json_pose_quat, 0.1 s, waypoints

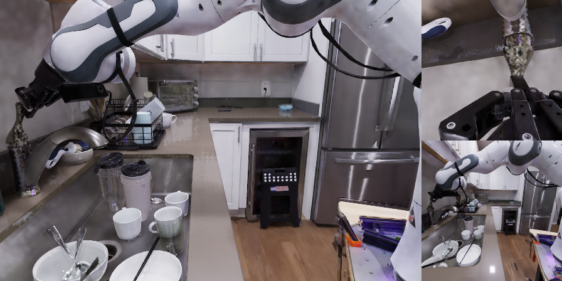R 918 82 226, 71 9 -70, -12 99 1, 2. Camera 246 530 323, 35 -91 -25, -93 -36 1
{"arm": {"position": [0.918, 0.082, 0.226], "rotation": [0.385, -0.053, 0.921, 0.025], "gripper": 0.002}}

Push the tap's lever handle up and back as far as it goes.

{"arm": {"position": [0.868, 0.082, 0.250], "rotation": [0.381, -0.048, 0.923, 0.021], "gripper": 0.044}}
